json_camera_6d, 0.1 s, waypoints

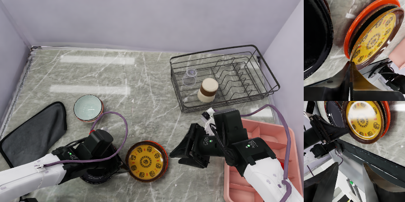R 81 167 667, -68 13 72, 66 55 52, 44. L -92 232 756, 50 21 84, 74 -60 -30, 3. Camera 827, 2 -49 -87
{"right": {"position": [0.081, 0.167, 0.667], "rotation": [0.326, -0.828, 0.456, 0.655, 0.546, 0.522], "gripper": 0.044}, "left": {"position": [-0.092, 0.232, 0.756], "rotation": [-0.440, -0.772, 0.459, 0.743, -0.600, -0.298], "gripper": 0.003}}

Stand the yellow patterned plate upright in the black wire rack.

{"right": {"position": [0.097, 0.188, 0.672], "rotation": [0.353, -0.802, 0.481, 0.664, 0.577, 0.475], "gripper": 0.044}, "left": {"position": [-0.086, 0.215, 0.716], "rotation": [-0.359, -0.798, 0.484, 0.708, -0.571, -0.415], "gripper": 0.000}}
